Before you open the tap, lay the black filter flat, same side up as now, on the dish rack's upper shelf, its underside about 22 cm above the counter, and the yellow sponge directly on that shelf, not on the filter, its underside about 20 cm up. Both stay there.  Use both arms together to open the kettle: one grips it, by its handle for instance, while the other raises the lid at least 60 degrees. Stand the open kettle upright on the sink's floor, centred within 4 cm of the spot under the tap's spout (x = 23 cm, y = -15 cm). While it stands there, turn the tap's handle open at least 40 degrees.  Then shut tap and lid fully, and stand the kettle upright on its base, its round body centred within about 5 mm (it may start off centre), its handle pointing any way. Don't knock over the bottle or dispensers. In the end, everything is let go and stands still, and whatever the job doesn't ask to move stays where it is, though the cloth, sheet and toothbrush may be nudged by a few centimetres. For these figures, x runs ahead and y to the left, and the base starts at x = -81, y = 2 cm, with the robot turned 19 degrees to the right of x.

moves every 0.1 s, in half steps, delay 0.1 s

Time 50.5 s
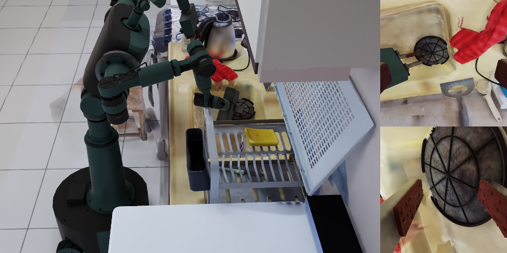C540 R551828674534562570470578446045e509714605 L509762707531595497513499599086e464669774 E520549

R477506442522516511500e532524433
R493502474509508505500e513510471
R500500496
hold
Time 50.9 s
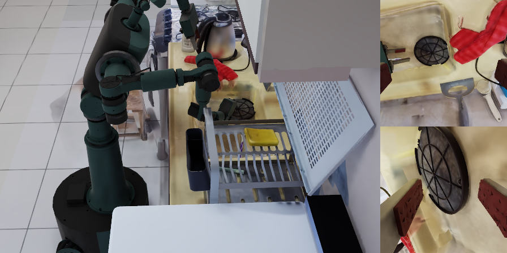C540 R547829664536556574460581458045e515718594 L509762707531595497513499599086e464669774 E520549

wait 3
L507516494499498504500e511504487
L525554475499492515500e542518456
L545606455498484527500e580544419
L560654444498480532500e604574392
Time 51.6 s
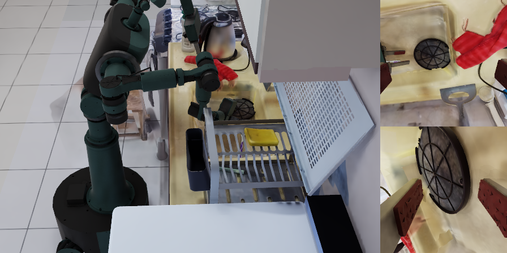C540 R547829665536556574460581458045e515718594 L513770704524597497508501600086e470673768 E520549

L563684443500482528500e605600380
L557698443500484522500e591618377
L542686452501488513500e566622391
L522650459503494508500e541604413
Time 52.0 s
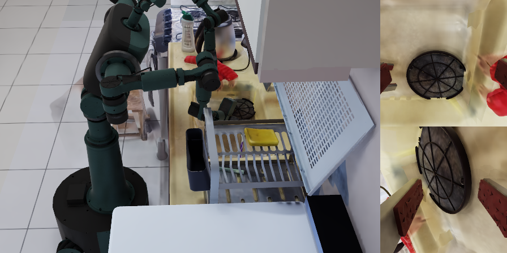C540 R547829665536556574460581458045e515718594 L527808692507600498494503600086e488692745 E520549

L508594475e521568446
L499538491e505526481
L499506497
hold
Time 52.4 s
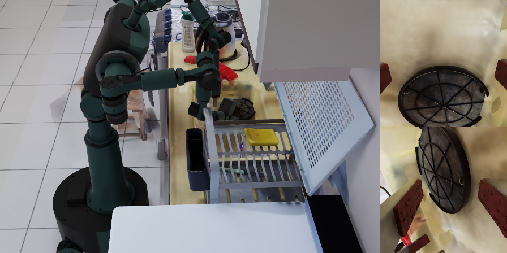C540 R547829665536556574460581458045e515718594 L529825687504600500493501600086e494706734 E520549

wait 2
L504522501e506516496
L513560505502500501500e515544484
L512566507e514550480
L503534503e506524490
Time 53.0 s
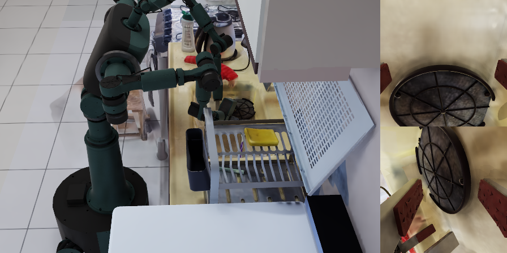C540 R547829665536556574460581458045e515718594 L531832688504600500493500600086e495710732 E520549

L500508500
hold
hold
hold
L504510501500502500478
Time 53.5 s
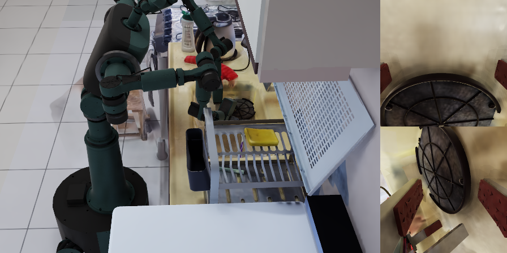C540 R547829665536556574460581458045e515718594 L531835688504600500493500600086e496713731 E520549

L508522501500502500478
L506528500500500500491
L506528500
L504520500
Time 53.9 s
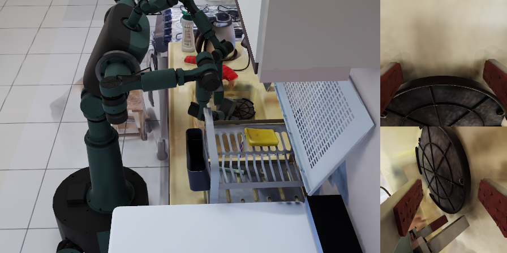C540 R547829665536556574460581458045e515718594 L533839688504600500493500600066e497716731 E520549

L511508500
L519502501
L516502502
L513502501
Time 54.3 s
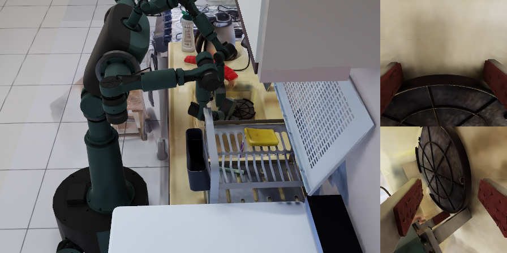C540 R547829665536556574460581458045e515718594 L535841688503600500494500600066e498719730 E520549

L511500500
L506500500
L504488501
L504476501500498496500
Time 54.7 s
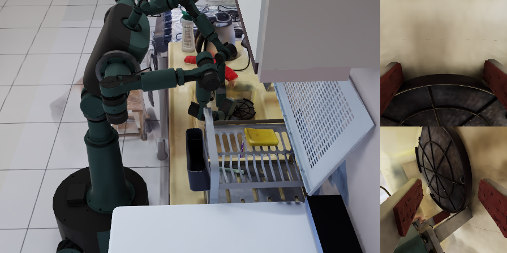C540 R547829665536556574460581458045e515718594 L535841688502600500495500600065e498720731 E520549

L504480500
L506478500500498494500
L508472501501498492500
L509470499501498492500
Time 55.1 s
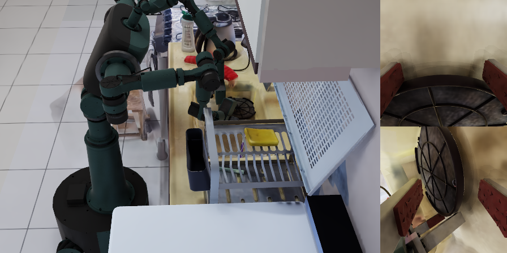C540 R547829665536556574460581458045e515718594 L535836688505600500494500600065e497715731 E520549

L508478501500498494500
L510478502499498491500
L511474500500498489500
L513470501500500489500
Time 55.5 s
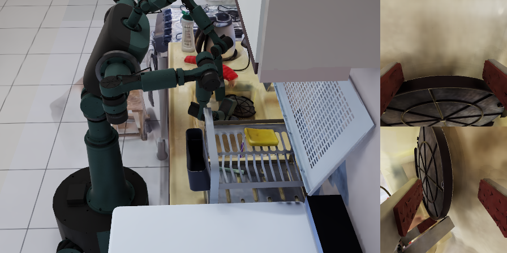C540 R547829665536556574460581458045e515718594 L536832688511599501494500600065e494710730 E520549

L513474501500498489500
L511484500500498494500
L506494500
L504498500
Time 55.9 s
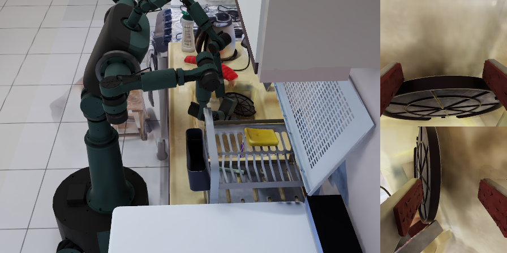C540 R547829665536556574460581458045e515718594 L537828688515599501495500600065e492706729 E520549

L504498500
L506500500
L506500500
L504498501
L504498501
L504498500
L504498500
L506500500
L504500500
L504498500
L506498500
L504500501
R505504510 L504498500
R509506521502500501500 L504498500
